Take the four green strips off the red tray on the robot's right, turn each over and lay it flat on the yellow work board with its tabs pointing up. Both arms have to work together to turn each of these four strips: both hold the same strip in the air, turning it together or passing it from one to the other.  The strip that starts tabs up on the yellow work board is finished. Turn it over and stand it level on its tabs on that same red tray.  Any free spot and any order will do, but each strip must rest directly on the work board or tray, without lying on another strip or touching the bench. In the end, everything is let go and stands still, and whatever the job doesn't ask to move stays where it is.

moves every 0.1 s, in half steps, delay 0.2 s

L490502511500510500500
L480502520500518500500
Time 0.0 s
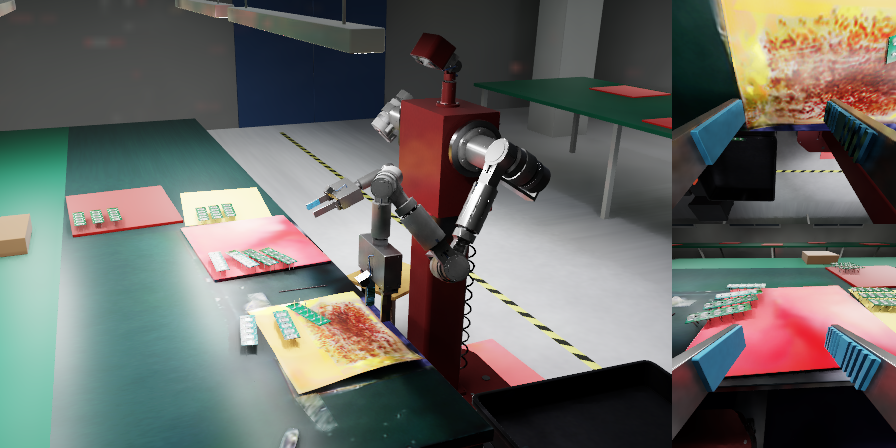C520 R480684795413538470468501595074e609646833 L526683605499600501464499593074e569653603

L458506544500534500479
L441510564497550501479e469470497
L434512572497558501493e461464501
L432514575498562499500
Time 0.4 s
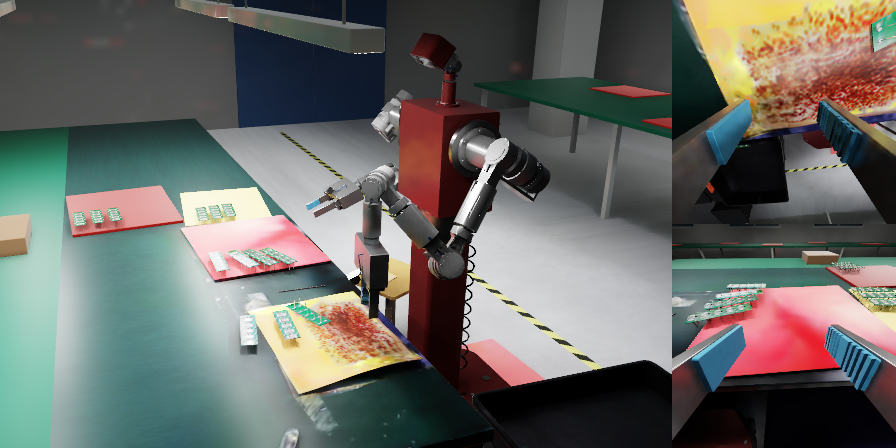C520 R480684795413538470468501595074e609646833 L519685612499600502484498599058e566651605

L430512577498560499500
L428510576499560502500
L430512575499560502500
L430512575498560499500
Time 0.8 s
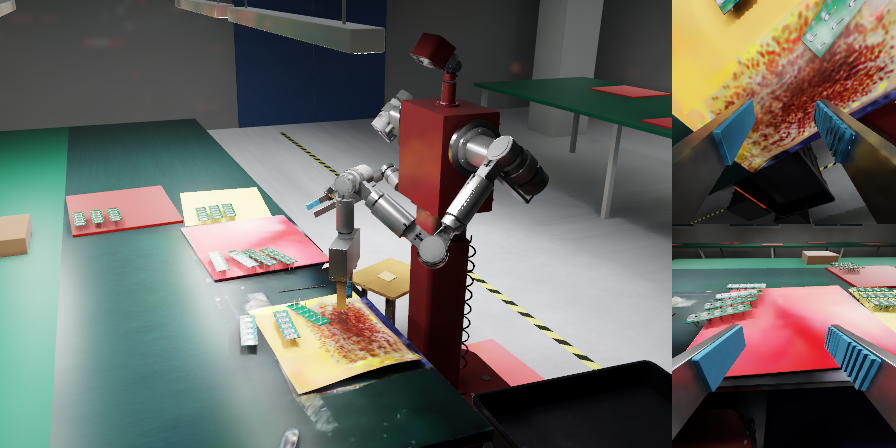C520 R480684795413538470468501595074e609646833 L505688629500600501532499595055e556643609

L432514571498556499500
L434516570499554502500
L454524545499536502500
L473532527498518499500
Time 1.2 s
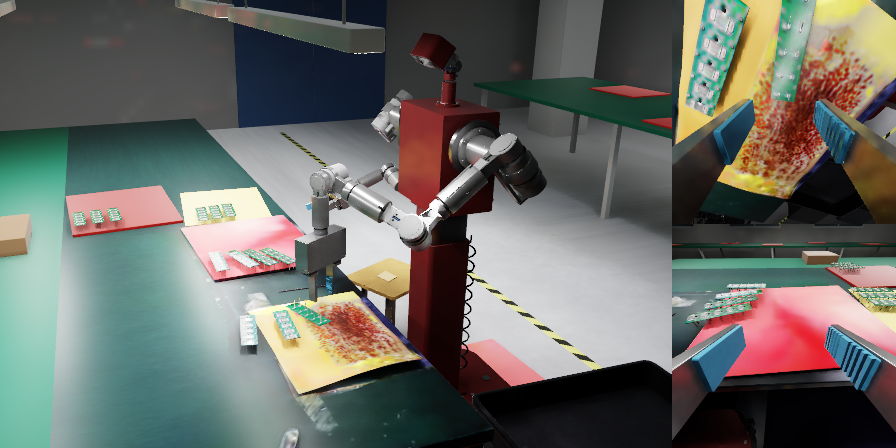C520 R480684795413538470468501595074e609646833 L490692646501600501571499571055e546635620

L488526510498508499500
L496518501
L497508497
L497500497
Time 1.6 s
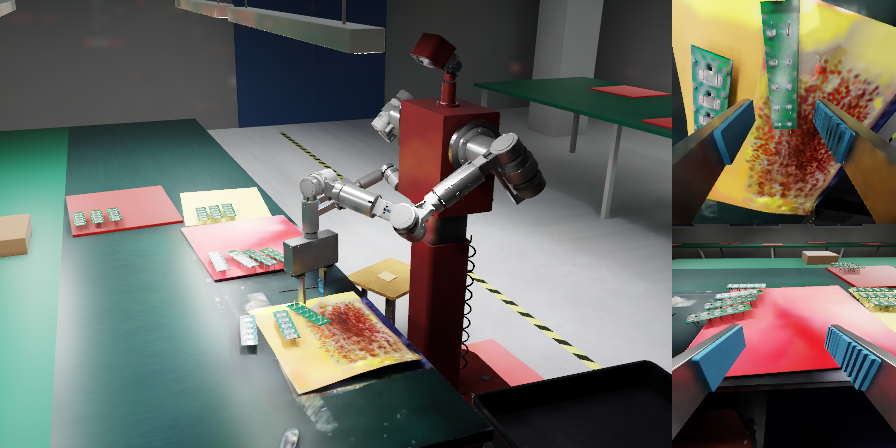C520 R480684795413538470468501595074e609646833 L486698652501600501580499559055e543632627

L497498497
L497498497
L499498497
L499498496
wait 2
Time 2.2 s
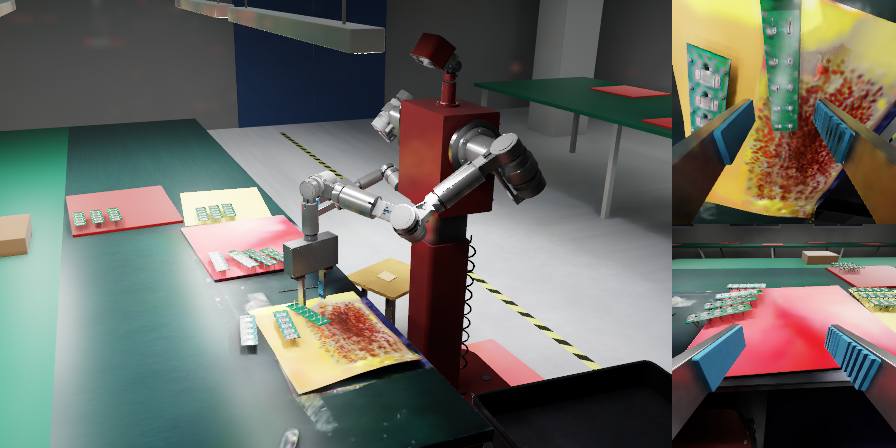C520 R480684795413538470468501595074e609646833 L486699652501600501580499559055e543633627

hold
L500512500
L499522502497496497500
L500540500497494497500
L500554500497496497500
L502544501
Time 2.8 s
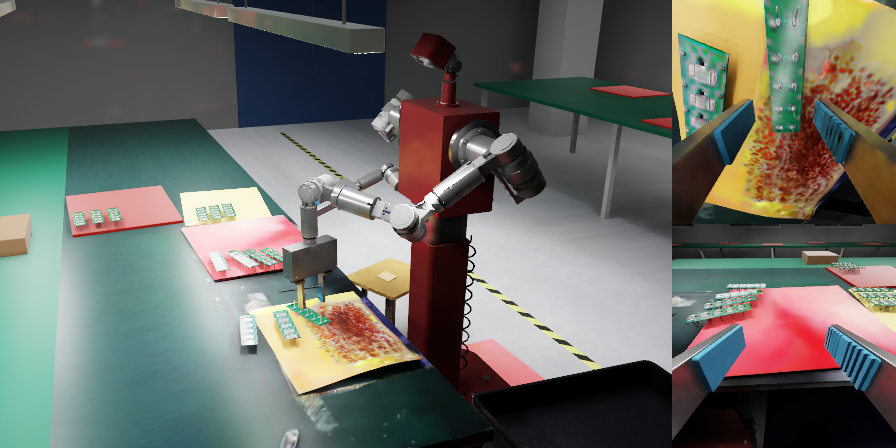C520 R480684795413538470468501595074e609646833 L485702651502600499579499561055e543633628

L503530499
L501514498
hold
hold
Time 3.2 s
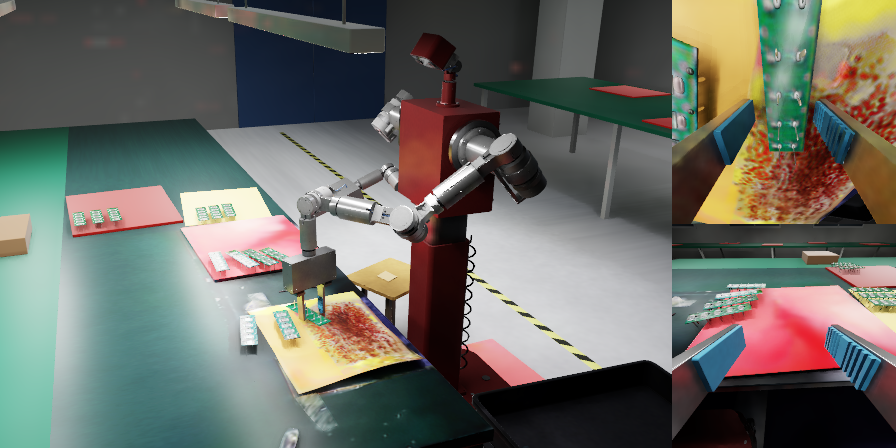C520 R480684795413538470468501595074e609646833 L486710651504600498578498563055e543635631

hold
L500502500
L502504501
L501506503
L502506501
hold
L500504500
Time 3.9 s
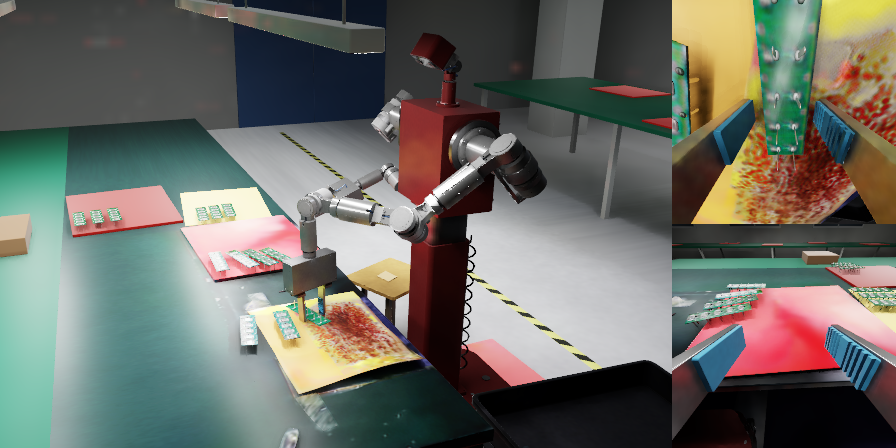C520 R480684795413538470468501595074e609646833 L486711652504600498578498562055e543635631

L499504502
L500504500
L500500500
L500500500
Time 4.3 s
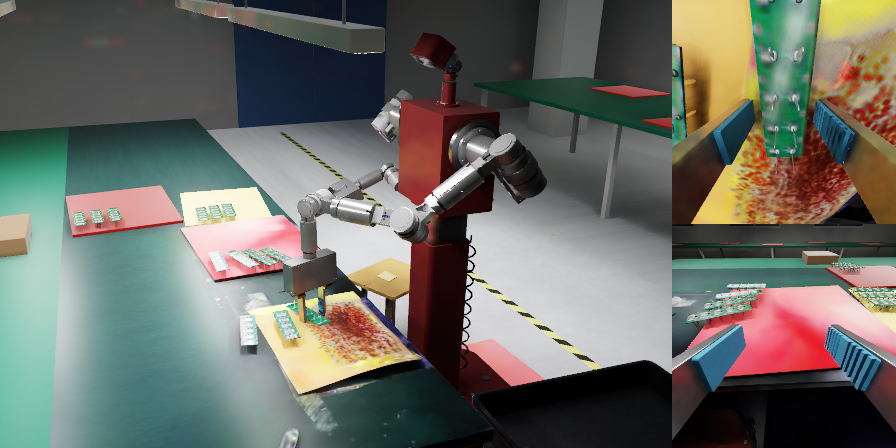C520 R480684795413538470468501595074e609646833 L486712652503600498578498562055e543635631

hold
hold
L500502500500500500475
L500502500500500500475
L496498499499500502490
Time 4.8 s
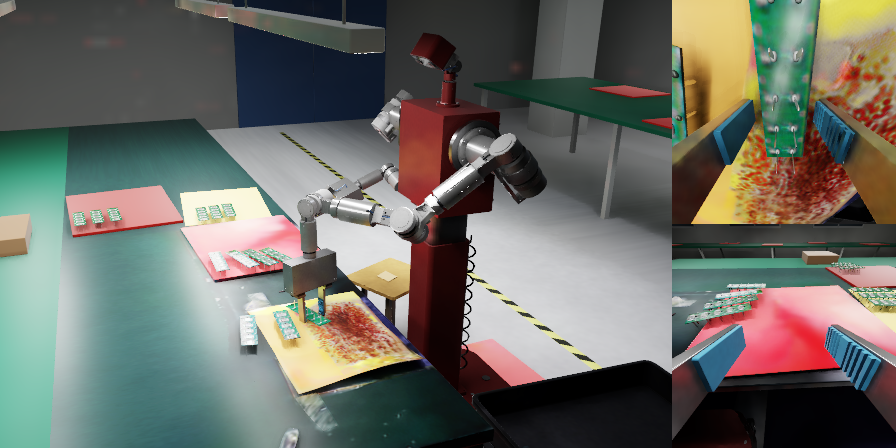C520 R480684795413538470468501595074e609646833 L486712652504600499579498562048e543635631

L498500495497500501490
L501500498500500500490
hold
R500498483 L500488500
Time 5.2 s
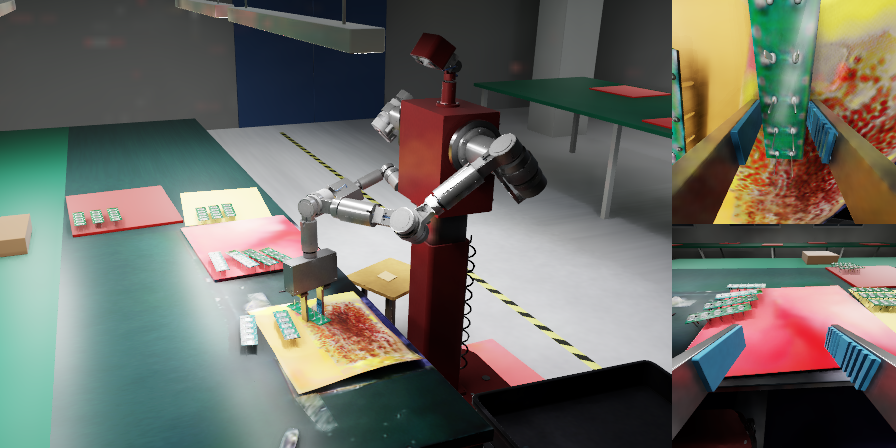C520 R480684795413538470468501595074e609646832 L486712652503600499579498562040e543636631

R499494468 L500478500
R499486434500500500483 L499458502
R498480406500500500483 L499440504502500501490
R497476390493502491494e463552457 L497444514514502509490
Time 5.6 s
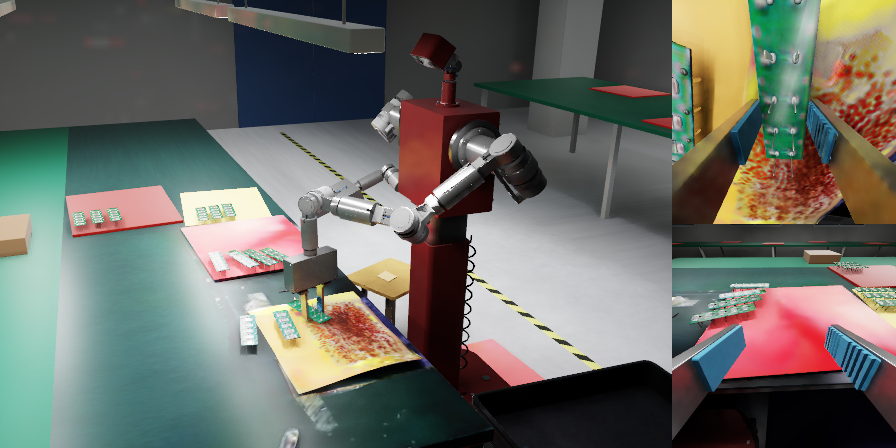C520 R480684789413539470468500595069e608649829 L486708652503600498579498562040e543635630

R497476390489504479500e433572461 L498456523524504515490
R499474387482504462500 L501468532532506518490
R497478384470508442500 L500476536537506520490
R501474375463510431500e264580323 L499478538539506521490
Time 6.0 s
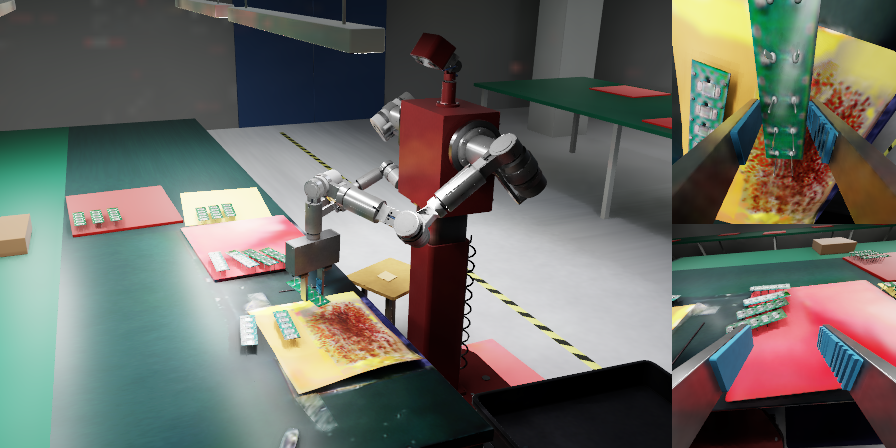C520 R480680767418548470471509595059e597660814 L486697656495599511580497559040e546637623

R501468368463510427500e198550371 L501478539539506521490
R500462366462510422500e198498395 L500478540539506521490
R497456367464510423500e248454415 L501478539539506521490
R495458379468508431500e335438444 L499476538539506521490
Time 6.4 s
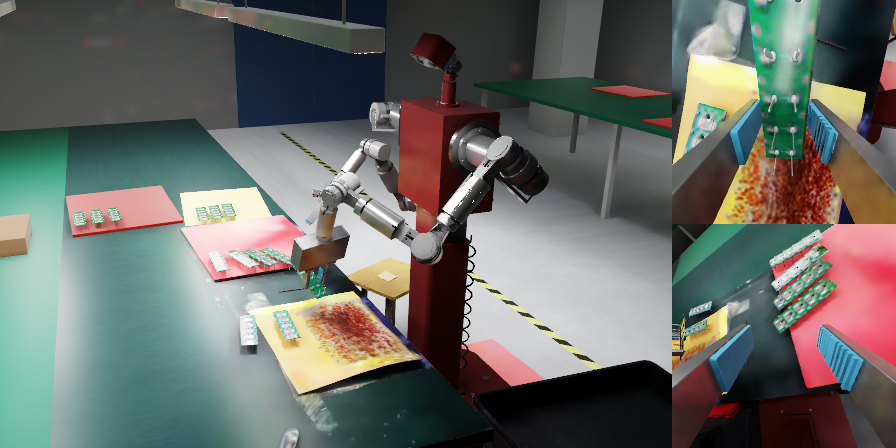C520 R480676742445573459491543590059e559673786 L485691665481590540584493554040e555647615

R497468384466506435500 L500478540539504521490
R501472392466508435500 L500478540539504521490
R502478401468510431500e443464488 L501476539539506521490
R502484435466510430500e457482506 L501476539539506521490
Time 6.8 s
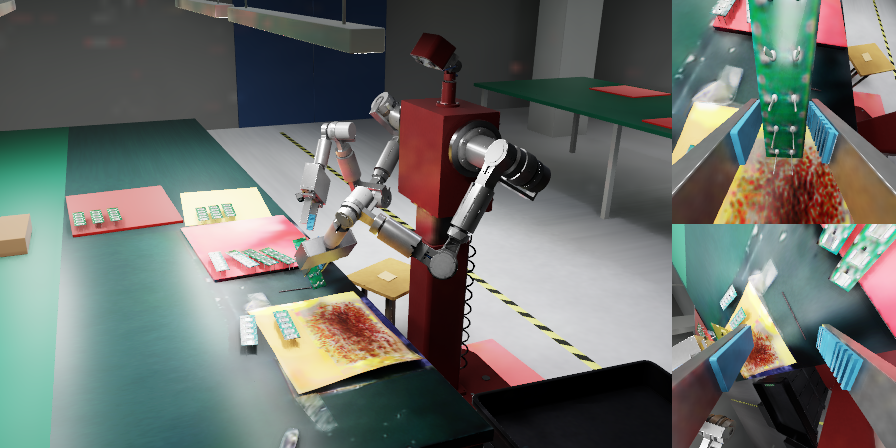C520 R480670718484580443528559576059e523663774 L485685674470569566588493547040e566657613

R504488465465510432500 L500474540539506521490
R499490485465512432500 L501476539540506519490
R499494496466510430500 L501474539542506519490
R503496499466510430500e492524546 L500472540542506519490
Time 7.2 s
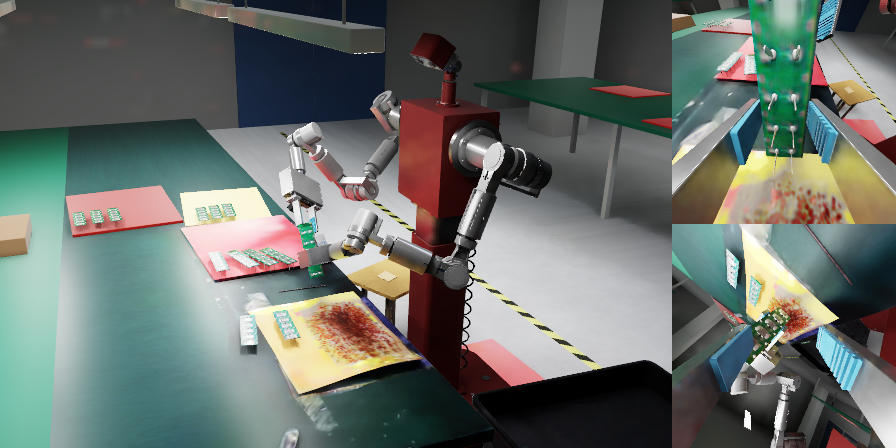C520 R481667704518562423564552557059e515659774 L485679682465541584591495541040e573664617

R503494499468512431500e499530551 L499474538539506521490
R501494503468510435500 L502478530531504515490
R499498502468510435500 L500482523524502511490
R497498501477508453500 L500492513513502505490
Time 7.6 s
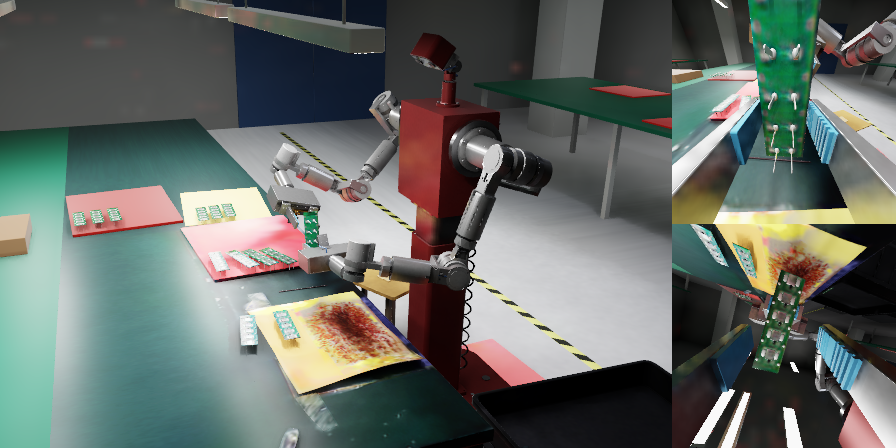C520 R481666704534526410588524540059e514663781 L485674690465510593594498535040e575668625

R498498499485504471500e508514520
R500498500492502487500e504510518
hold
hold
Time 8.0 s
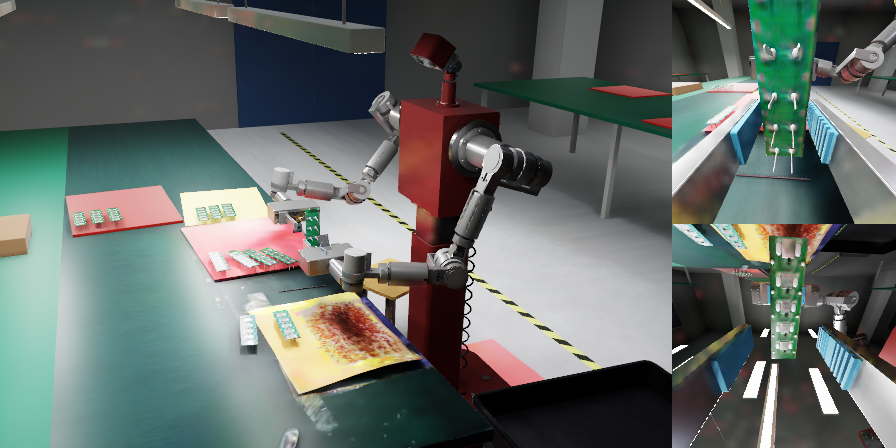C520 R481665704534500406594501534059e517666784 L485672692466501594594499534040e575668628

hold
R505494487503504499500
R510490474503508499500
R520490452503508499500
R524492434503508499500e532508488
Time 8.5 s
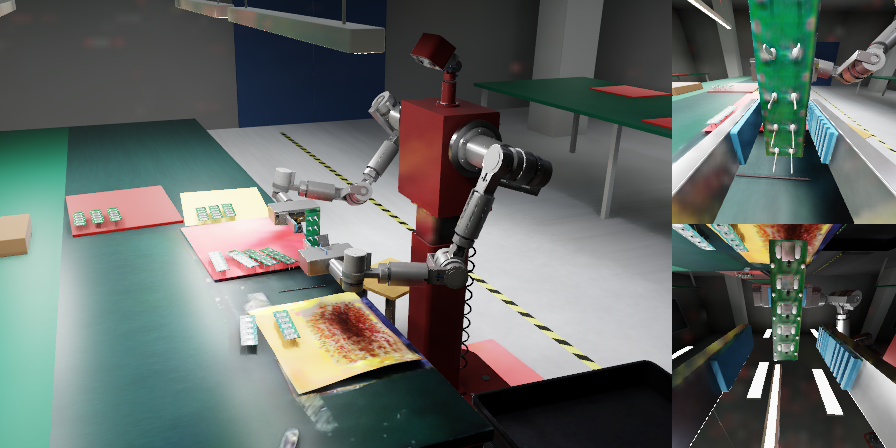C520 R481664702532501405595499532059e519667784 L485672692466501594594499534040e575668628

R519496447e516506504
R515500465
R506500483
hold
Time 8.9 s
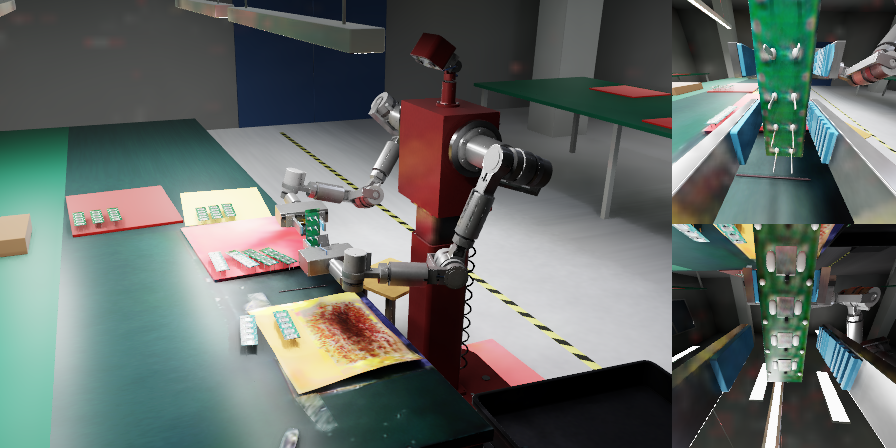C520 R486663691527501404596499527059e525668781 L485672692466501594594499534040e575668628

R500500500500500500471
R501500498500500500471
R501502498500498500489e490504522
R500500500500500500491e490504522
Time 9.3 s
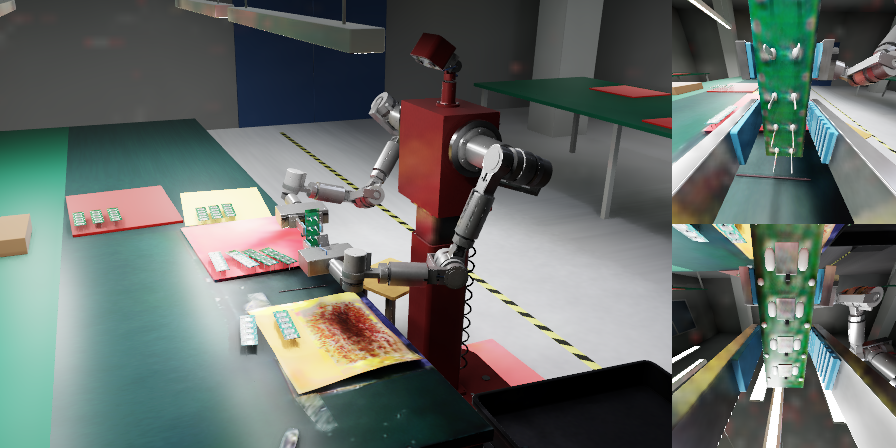C520 R486663690528501404596498527040e525668781 L485672692466501594594499534040e575668628

R497500501500502500491
R500502500500500500491
hold
hold
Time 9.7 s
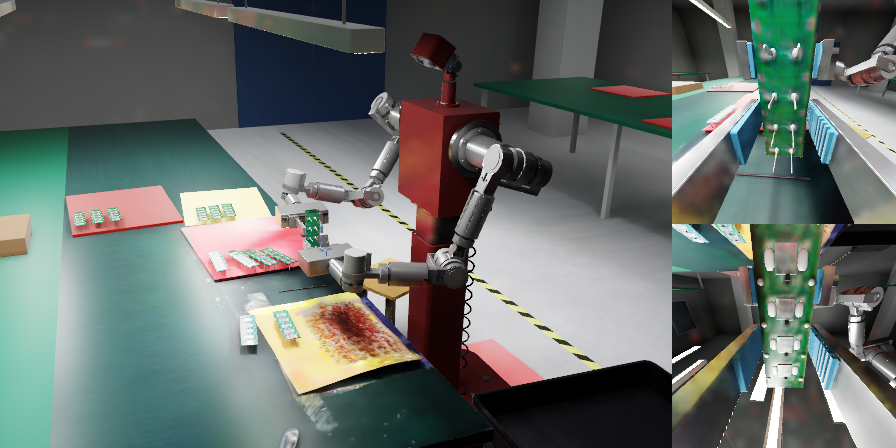C520 R486663690528501404596498528040e524669783 L485673692466501594594498534040e575668628

hold
hold
hold
L501500498499500502518
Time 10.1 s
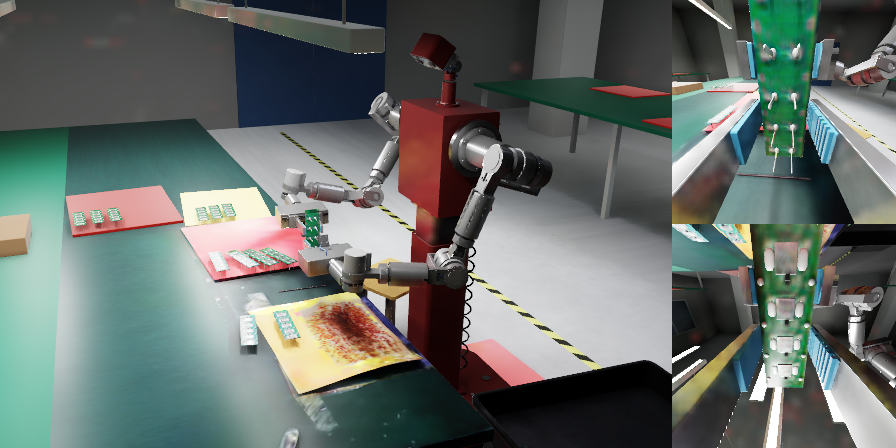C520 R486663690528501404596499528040e524669783 L485673692465501594594499535040e575668628

L501500498499500502518
R499500502 L501500496500500500507
R498500506e488506528 L502500494
R494504530506500502490e483508547 L509490476
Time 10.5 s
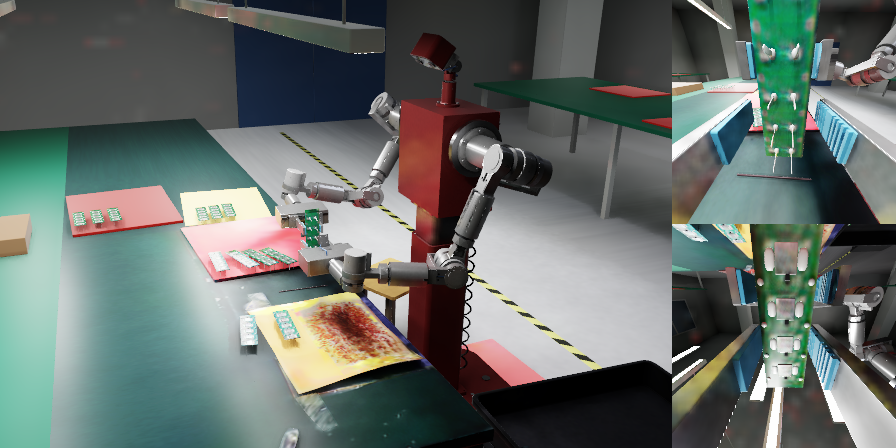C520 R486663690528501404596499528040e523669784 L485672692466500594594499534057e575668627

R490508552511498504490 L516480457
R485520571529498508490 L516460450
R481532587544498514490 L516440450501500504500
R480540591552498521490 L509460469
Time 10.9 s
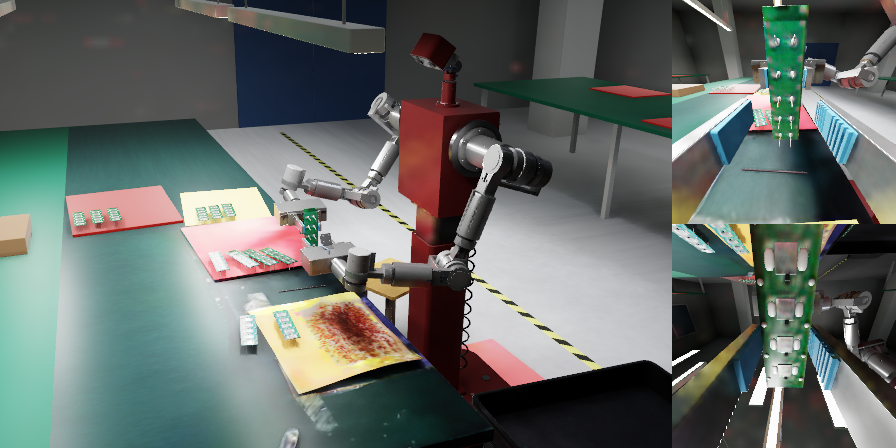C520 R485664697528509404596498528040e520670792 L487668686466500594594499534057e576668625

R481544587558498521490 L503484491
R482542585558498521490e446472542 L501496498
R484542586558498521490e450468533
R483542588558498521490
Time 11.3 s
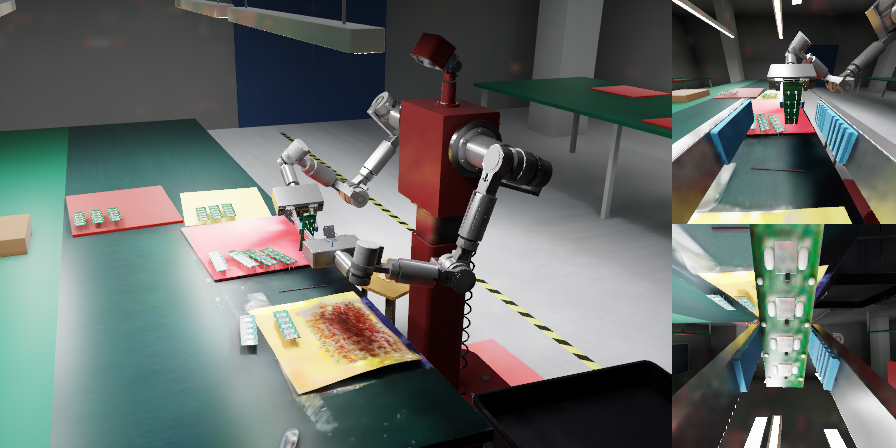C520 R481673716526549417595499530040e511667801 L489661680465499594594501535057e577668621

R481540587558498521490
R483540588558498521490
R485540588559498519490
R485538588559498519490
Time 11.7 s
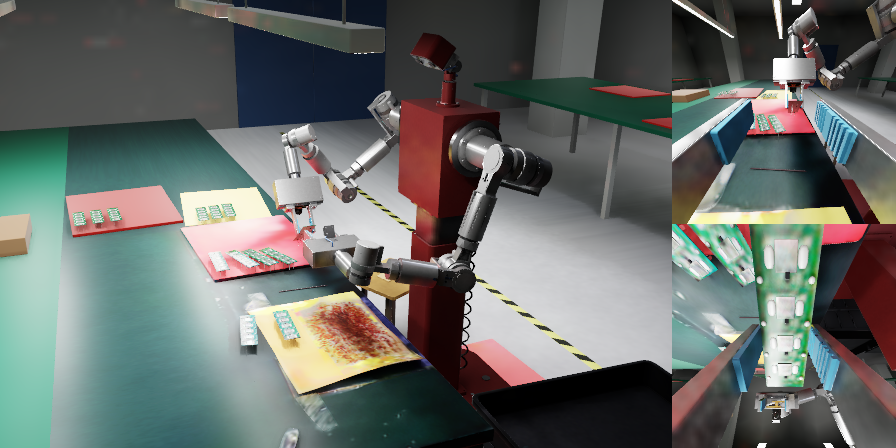C520 R478682735517584448595500532040e501659805 L489661680466499594594501534057e577668621

R484538586558496521490
R485546577545498516490
R487552572532498512490
R493552549518500504490
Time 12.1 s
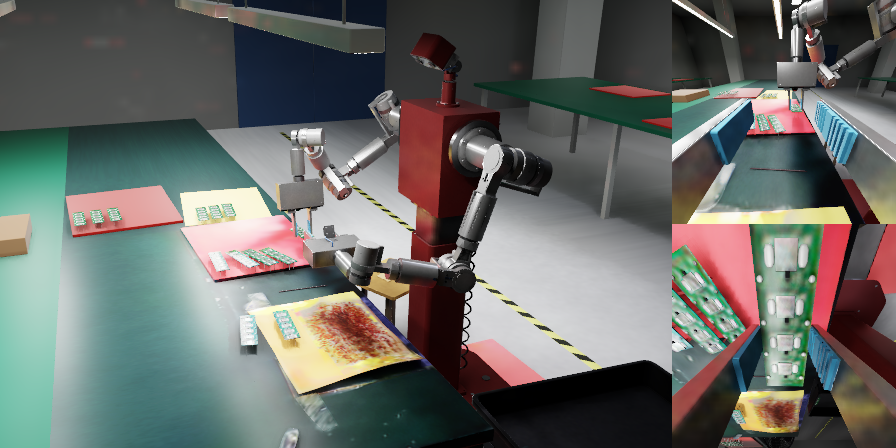C520 R475691753504599488594500534040e497655804 L489661680466499594594501534057e577668621

R498548523e522524515
R498538510e521520507
R501530503
R500514500
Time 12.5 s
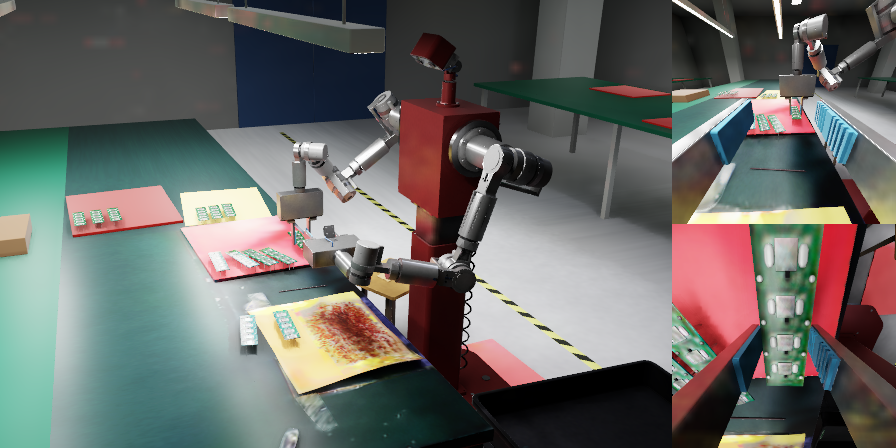C520 R474701762500600500594500534040e500658808 L489661680466499594594501534057e577668621

hold
hold
hold
R499504502
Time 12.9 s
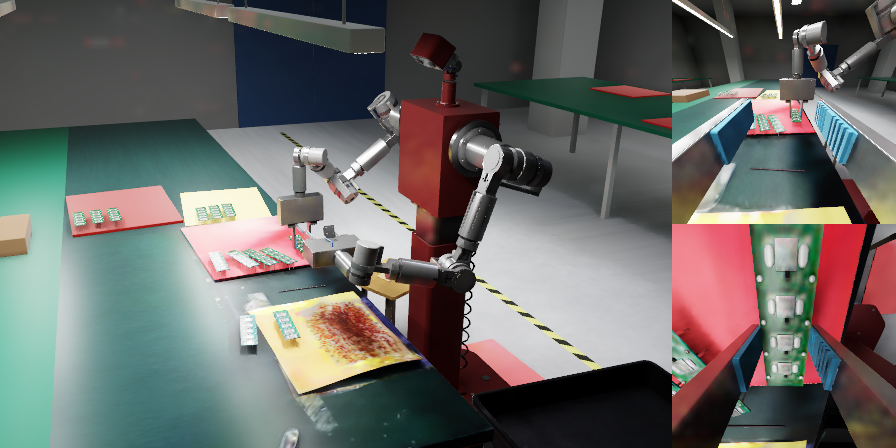C520 R474704762501600500594500534040e501659809 L489661680466499594594501534057e577668621

R500508500
R500506500
R500504500
R500500500
R500500500
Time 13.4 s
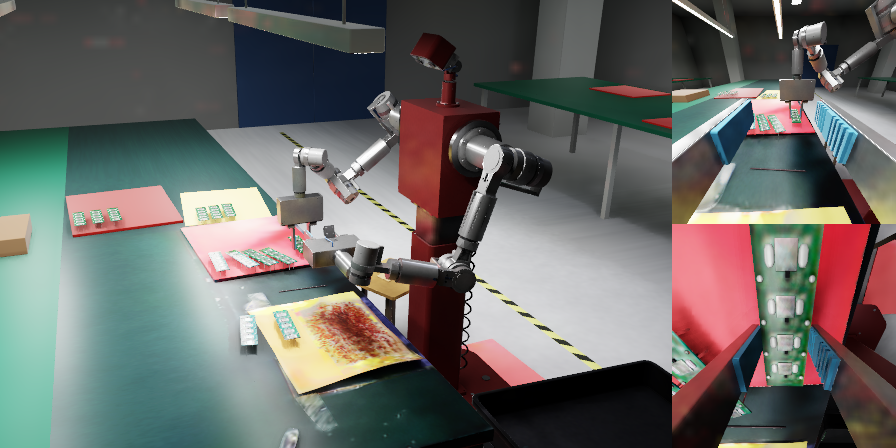C520 R474705762500600500594500534040e502659809 L489661680466499594594501534057e577668621

R502500501
hold
R500498500
R500496500
hold
R500498500500500500519
R502498501500500500519
R500496500500500500506
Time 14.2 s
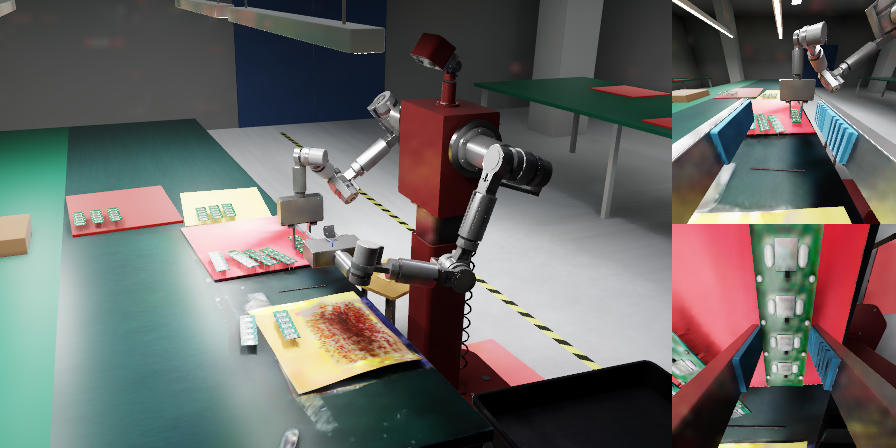C520 R474705762500600500594500534045e502660809 L489661680466499594594501534057e577668621

R499494502
R500474500
R500454500
R496442482500494500500
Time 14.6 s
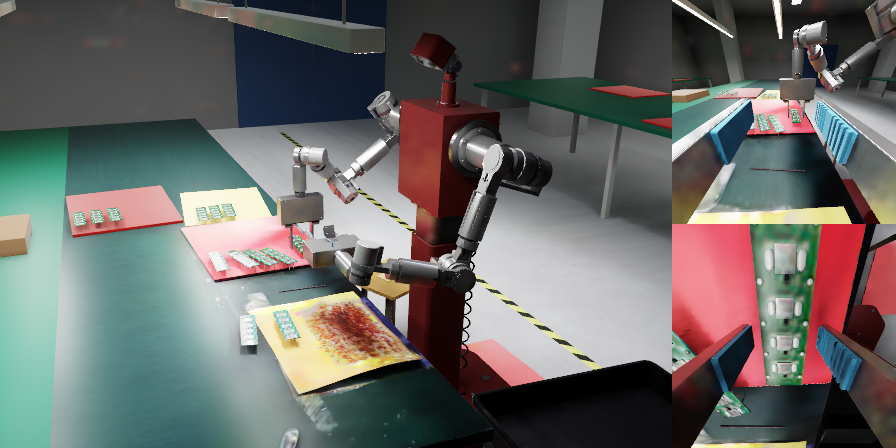C520 R474703763500600500594500534058e501659808 L489661680466499594594501534057e577668621

R492436463500488500500
R485442424500476500500
R478450392499464502500
R474458384499464502500
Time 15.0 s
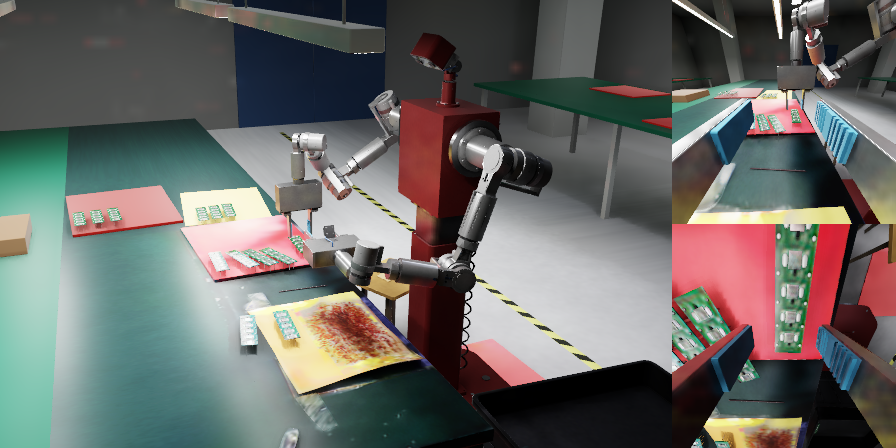C520 R472691756501600500592499540058e496652800 L489661680466499594594501534057e577668621

R477470387500466500500e496434405
R486492422499476502500e507464434
R492512457499488502500
R496518482
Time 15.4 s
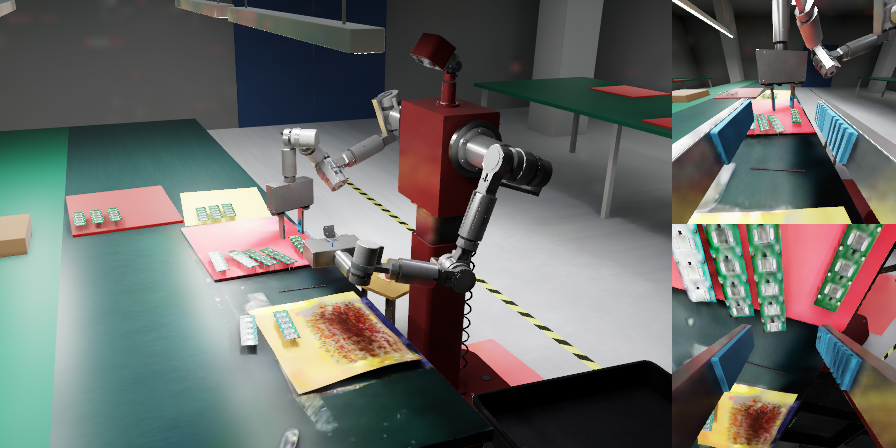C520 R468684733500600500578500563058e492639783 L489661680466499594594501534057e577668621

R499518497
R500510500
hold
hold
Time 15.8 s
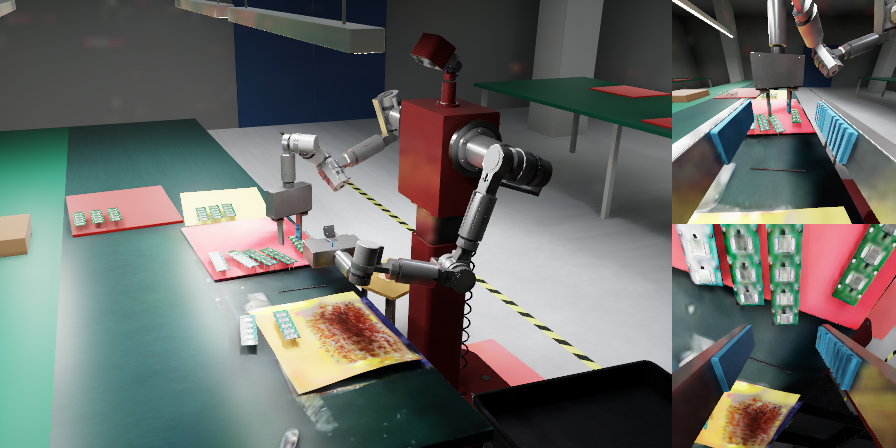C520 R467687729500600500576501565058e493638780 L489661680466499594594501534057e577668621

hold
R501516503
R499532502500498500500
R499560502
R499582502
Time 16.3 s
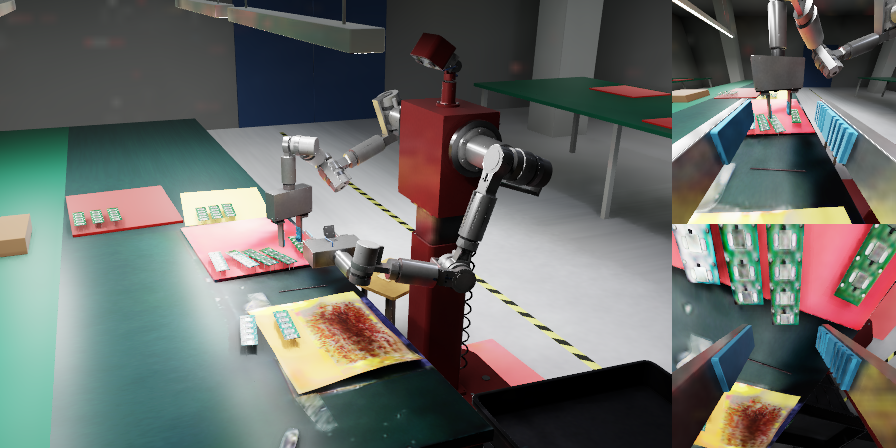C520 R467689729499600499575501566058e494640780 L489661680466499594594501534057e577668621

R501570503
R501552503
R500526500
R500506500
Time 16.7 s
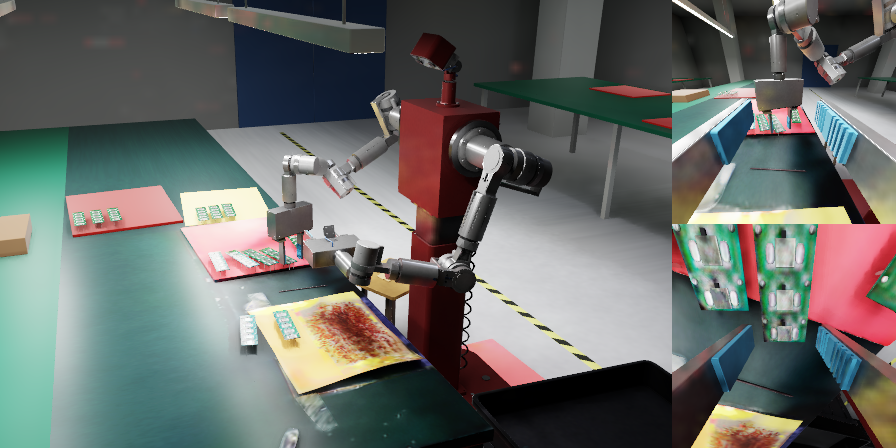C520 R467703729500600499575501566058e497645782 L489661680466499594594501534057e577668621

R500500500500498500472
R500502500501498498472
R500502500501500498490
R500500500500500500491
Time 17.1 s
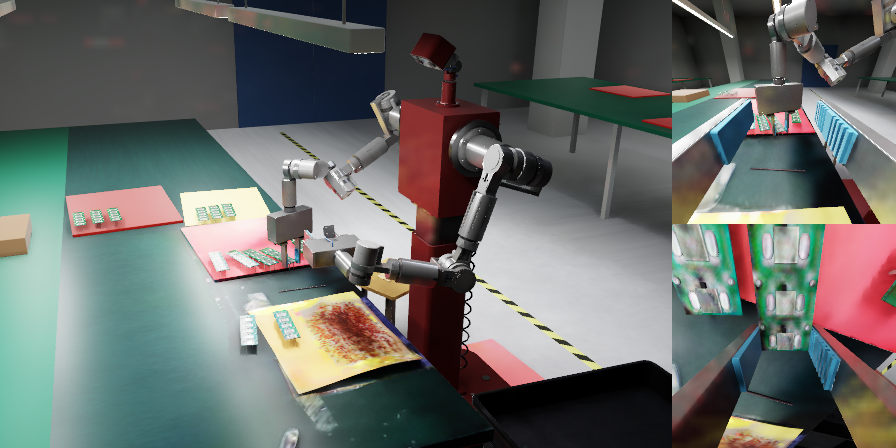C520 R467706730500600500574500567040e497646782 L489661680466499594594501534057e577668621

R500500500500500500491
hold
R500490500 L500496500
R500478500 L502492501
R501456498 L503490499
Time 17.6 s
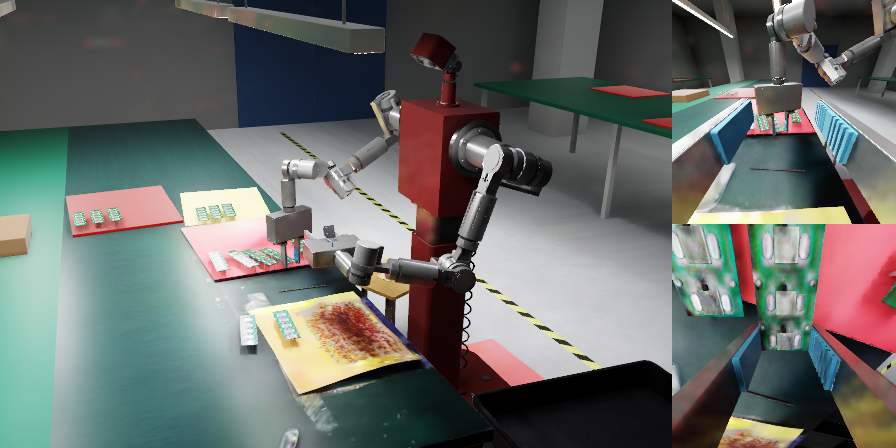C520 R467706730500600500574500567040e497646782 L489661680466499594594501534057e577668621

R501436496496500499490 L501490498499500497500
R509434482481504489490 L500496500
R517436466468508482490
R523438455458510474490
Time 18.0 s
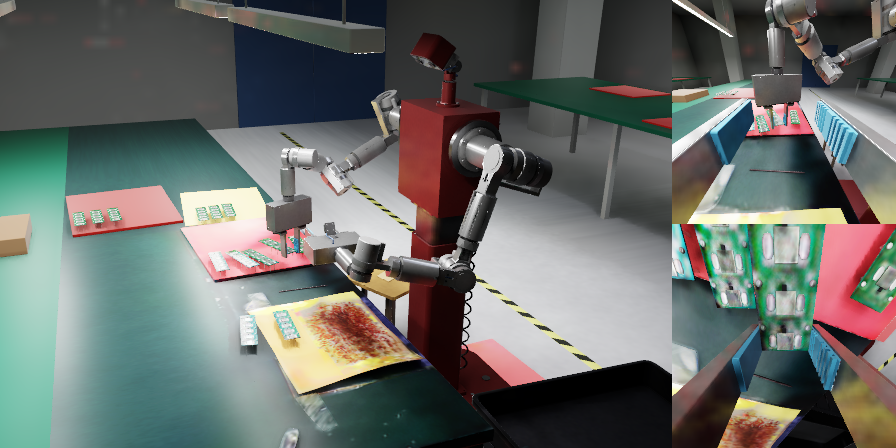C520 R468696728502600496575501567040e495643782 L489659681466499594594500534057e577668621

R525442448450512469490
R525442448448512468490
R528442446448512468490
R527442444448512468490
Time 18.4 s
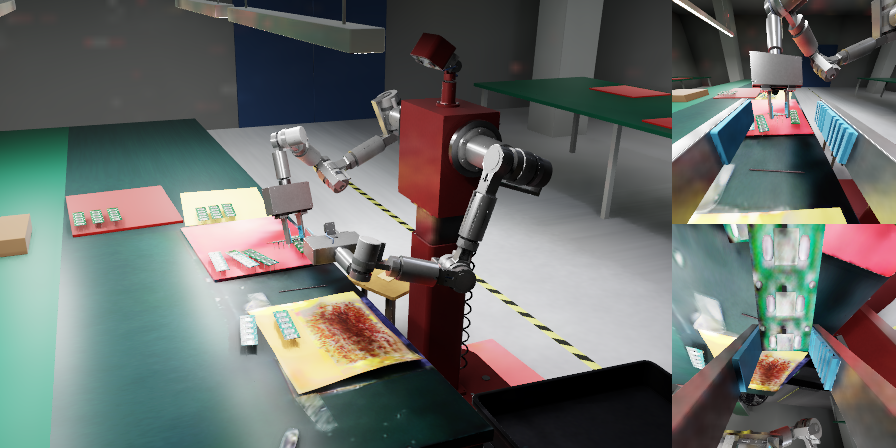C520 R473682718520591463580506559040e493644787 L489659681466499594594500534057e577668620

R528442446448512468490
R528440446448512468490
R526440446448512468490
R525440448448512468490
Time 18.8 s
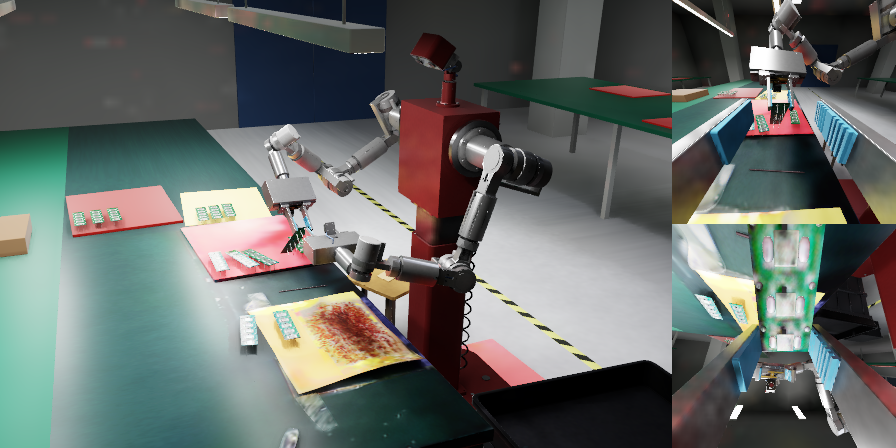C520 R478669706534562429587508548040e498653791 L489659681466499594594500534057e577668620

R527440448448512468490
R523446453453510470490
R522452457458508474490
R514470473474506484490
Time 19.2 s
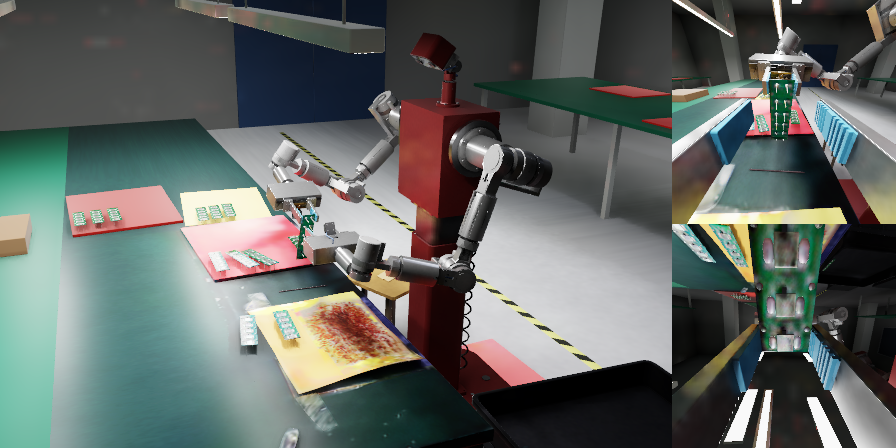C520 R484656695536521409593504538040e508662790 L489659681466499594594500534057e577668620

R507488488488502491490e509508510
R504494495495500496490e499504515
hold
hold
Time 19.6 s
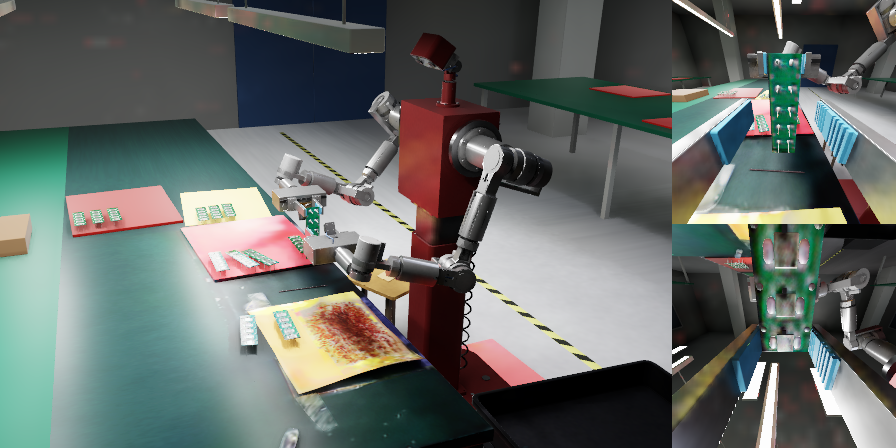C520 R487649689534500406594500534040e515666788 L489659681466499594594500534057e577668620

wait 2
L496498511498498499500
L492496523498496499500
L486498539498496499500
L481500557496496499500
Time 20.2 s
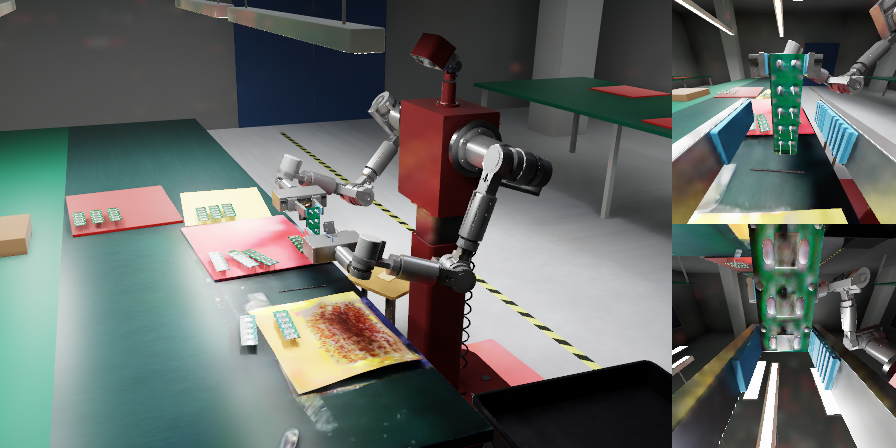C520 R487649689534500406594500534040e515666788 L489659682465501594594500535057e577668621

L486500546
L490500528
L495500515
L499500504
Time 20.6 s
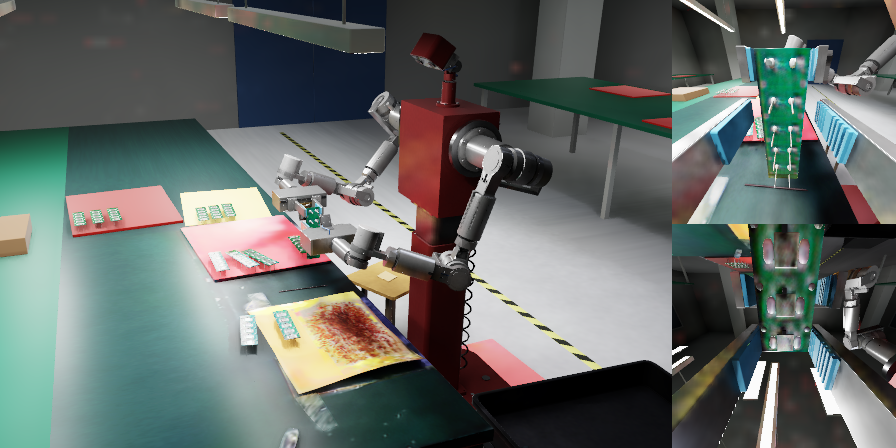C520 R487649689534500406594500534040e515666788 L486659692463503593593500537057e576669626

L500500500500500500472
L499500502500500500472
L499500502500500500490
L500500500500500500490
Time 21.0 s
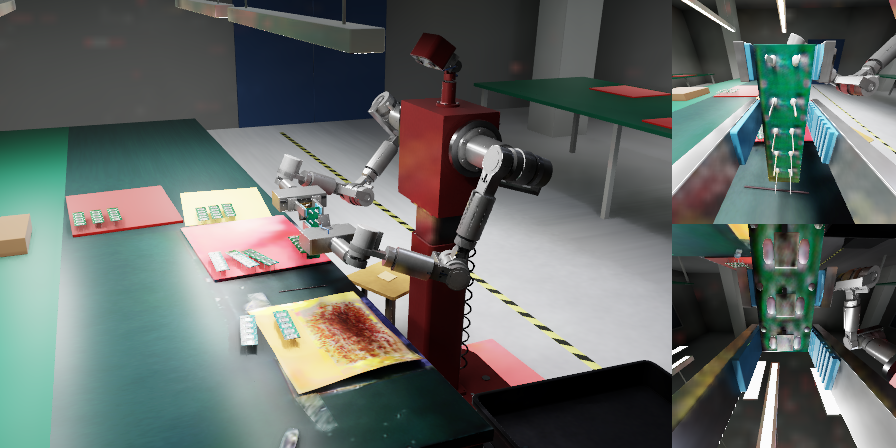C520 R487649689534500406594500534040e515666788 L485659692463503593593500537040e576669627

L500500500500500500490
hold
R498502499500500500518
R499502502500500500518
R499498504500500500507 L501500498
